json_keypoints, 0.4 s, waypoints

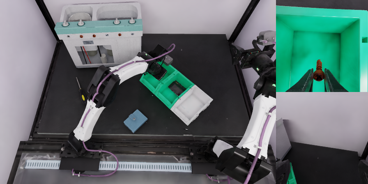R 335 -353 404, 95 26 -19, 26 -96 -1, 86. L 417 -70 73, 32 -35 -88, -70 -71 2, 13. Camera -176 22 955, 47 3 -88, 4 -100 -1
{"right": {"points": [221.5, -384.1, 426.9, 321.1, -301.8, 404.7, 349.0, -404.0, 403.5]}, "left": {"points": [378.5, -28.5, 178.6, 405.8, -82.0, 73.4, 429.0, -58.5, 72.7]}}

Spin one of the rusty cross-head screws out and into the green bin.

{"right": {"points": [221.4, -384.2, 426.8, 321.0, -301.6, 404.6, 349.0, -404.1, 403.2]}, "left": {"points": [383.6, -29.6, 168.7, 405.3, -84.0, 61.2, 439.3, -49.6, 61.5]}}
